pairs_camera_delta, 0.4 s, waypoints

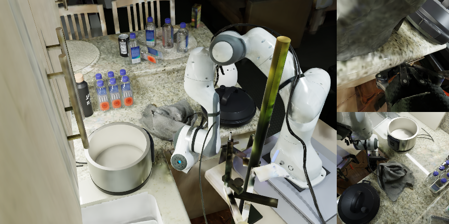R 166 169 1558, 36 -8 93, 90 -21 -37, 0. Camera 1100, -1 -75 -66

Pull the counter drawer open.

position x=+1 y=+8 z=+13 rotation rx=-1.0 ry=+0.3 rz=+0.7
